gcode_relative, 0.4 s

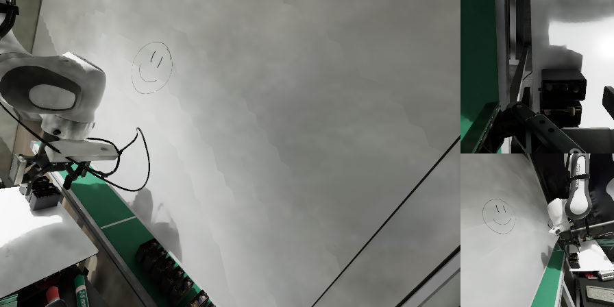R 333 67 103, -2 0 -100, -100 0 2, 77. Camera 92 -425 511, 91 34 -23, 41 -79 45

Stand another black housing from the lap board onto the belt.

G91 G1 X1.3 Y-0.2 Z-23.8 A0.0 B0.0 C0.0 S76.1
